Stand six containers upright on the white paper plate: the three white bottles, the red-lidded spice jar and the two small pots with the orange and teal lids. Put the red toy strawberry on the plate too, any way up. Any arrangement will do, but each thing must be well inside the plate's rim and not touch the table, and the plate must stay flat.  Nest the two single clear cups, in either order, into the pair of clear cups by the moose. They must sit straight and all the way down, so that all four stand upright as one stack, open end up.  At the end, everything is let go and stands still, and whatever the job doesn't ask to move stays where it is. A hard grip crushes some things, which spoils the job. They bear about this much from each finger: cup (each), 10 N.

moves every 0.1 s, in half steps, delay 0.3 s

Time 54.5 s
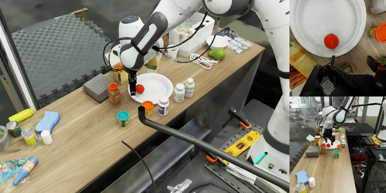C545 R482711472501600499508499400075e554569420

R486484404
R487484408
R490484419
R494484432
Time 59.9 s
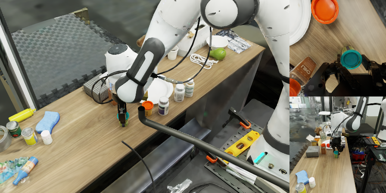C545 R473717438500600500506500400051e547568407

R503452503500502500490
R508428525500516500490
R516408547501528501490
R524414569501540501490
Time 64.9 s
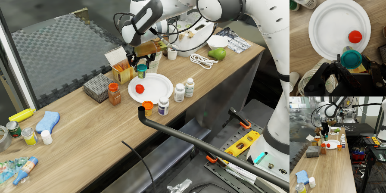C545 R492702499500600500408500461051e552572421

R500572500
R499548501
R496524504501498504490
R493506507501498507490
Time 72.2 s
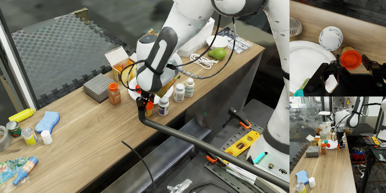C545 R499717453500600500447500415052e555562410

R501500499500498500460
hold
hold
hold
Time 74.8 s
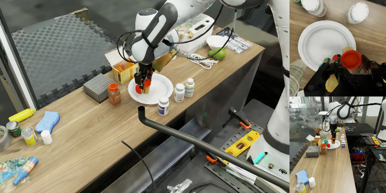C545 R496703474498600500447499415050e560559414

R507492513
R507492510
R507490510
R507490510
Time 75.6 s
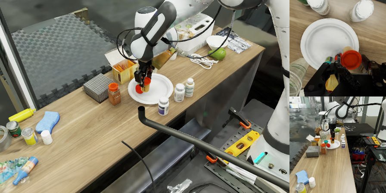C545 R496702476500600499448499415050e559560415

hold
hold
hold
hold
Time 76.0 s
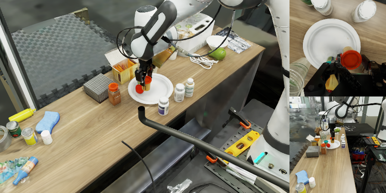C545 R497702477501600499448500414050e560560415

hold
hold
hold
hold
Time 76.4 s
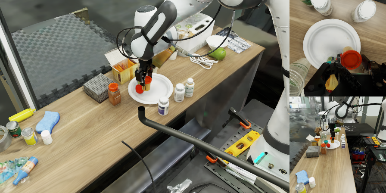C545 R497702477501600500448500415050e560560415

hold
R494518500
R490538504
R490562507
R489582508
R492586508
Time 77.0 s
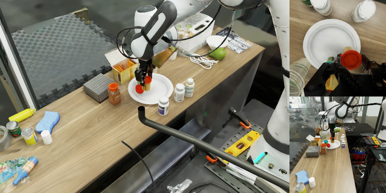C545 R497702477501600499447500415050e559560415

R496584507
R493560507
R490538510501502507490
R486520511501502507490
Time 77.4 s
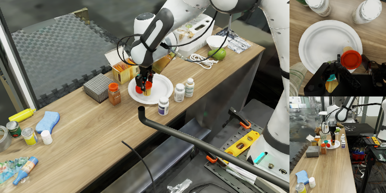C545 R498710476503600499448501415050e556564417

R484512510501502507490
R484510510500502506490
R486510508500502506490
R490512507500500506514
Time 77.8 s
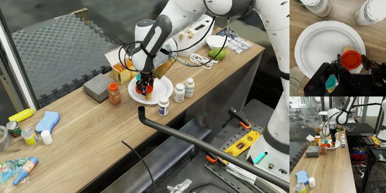C545 R499715476503600499448501415050e554567419

R494512506500498503514
R499510504500498503514
R500504503500498500508
hold
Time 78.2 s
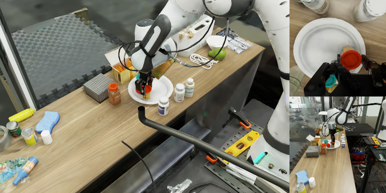C545 R497716477501600500446500416053e554568419

hold
hold
hold
hold
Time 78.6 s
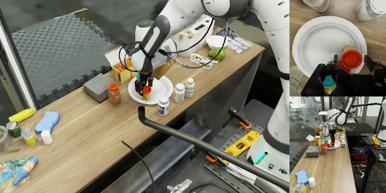C545 R497717477500600500447500415064e554568420

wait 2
R503478497
R503456497
R521434496500492500500
R542414494499484499500
R572418490499476499500
R596430483500470497500
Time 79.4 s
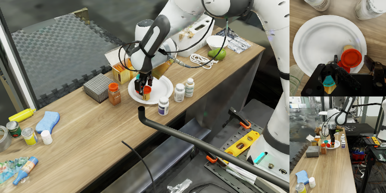C545 R496715478500600500448500415064e555567419

R612450482500466497500
R617466479500464497500
R616476480500464497500
R610480480501462499500
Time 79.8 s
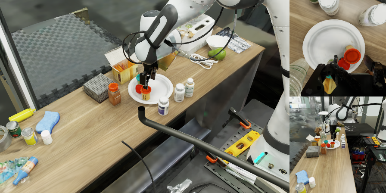C545 R502706479499600500457499410064e560561417

R599482480503464500500
R586482479503468503500
R574482480503472503500
R551482483503480503500
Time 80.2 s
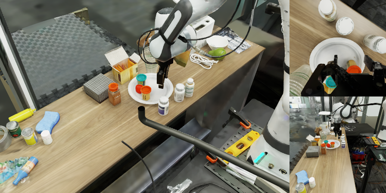C545 R518705478501600498473499404064e568555417

R542482486504482501500
R535482487504484501500
R534484489504486501500
R533484490503488500500
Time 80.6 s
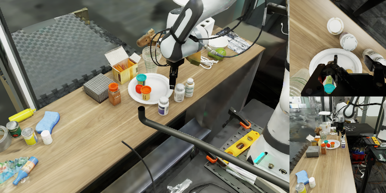C545 R528704476501600498485498401064e573552417

R531486492503488500500
R528486492504488501500
R528486492504490501500
R527486493503490503500
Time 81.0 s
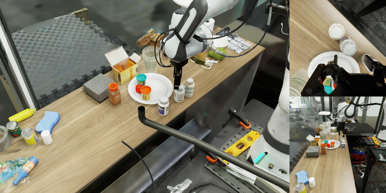C545 R531704476501600498491498400064e575551417

R521486493503492503500
R516486493504494501500
R510486493
R507486493
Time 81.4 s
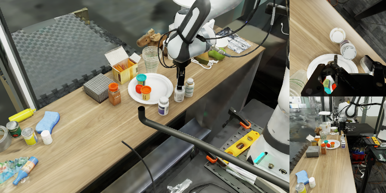C545 R534704476501600498495498400064e577550417

R507486493
R507488493
R507488493
R506492494
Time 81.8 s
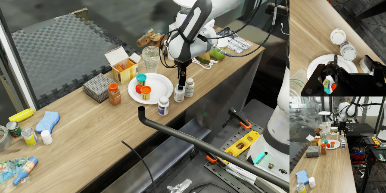C545 R535704476501600499497499400064e577550417

R503494497
hold
hold
R499504501
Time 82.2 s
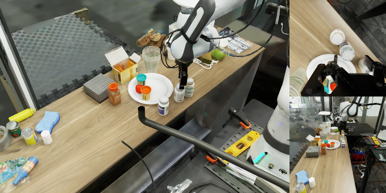C545 R536702475500600500499500400064e579549415

R499504501
R499504501
R499504501
R499504501
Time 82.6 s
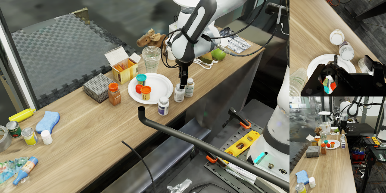C545 R536702475500600500498500400064e579548415

R499504501
R499504501
R499504501
R497522508
R496540513
R497552511
R497558508
R496544507
R493528507
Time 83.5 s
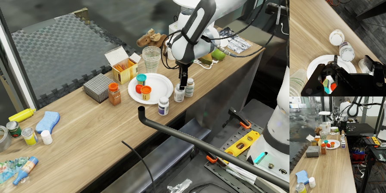C545 R536704475500600501497501400064e578549416

R492512508
R492504508
R494500508
R499502504
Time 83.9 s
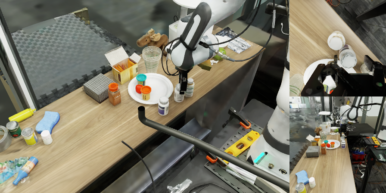C545 R537710474501600501498501400064e575553420

R501502501497500500460
R503502497497498500460
R503502497497498500460
R501500496499498499460
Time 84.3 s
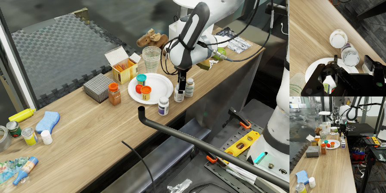C545 R535710476500600501496501400063e575553420

R503498497499500499460
R501498496499500499461
R501498496499500499461
R503498497499500499461
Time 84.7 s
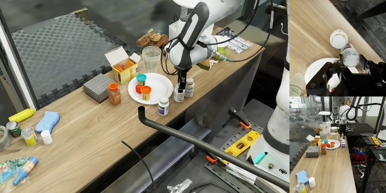C545 R536710476500600500497500400040e575553421

R503500497
R501500499
hold
hold
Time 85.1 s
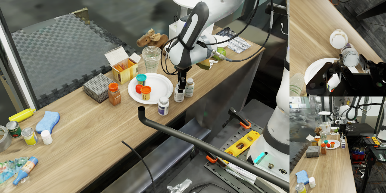C545 R536710476500600500497500400040e575553421

R501478499
R501456499
R499416501500502500490
R493380507501506501490
R479374521504520501490
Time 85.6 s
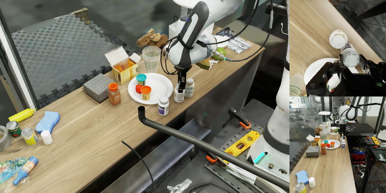C545 R536710475501600499497499400040e576552419

R466382531504534501490
R455418540506544500490
R448452547504550499490
R445482552503554497490
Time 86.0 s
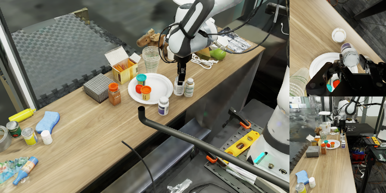C545 R534697477500600498493498400040e580548415

R442502558501556496490
R439512564501556496490
R435518565503558497490
R432520565503558497490
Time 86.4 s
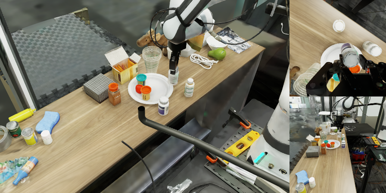C545 R527688482499600499471498404040e581547412

R432520565501558499490
R448516549501542499490
R452514548501540499490
R458510545501538499490
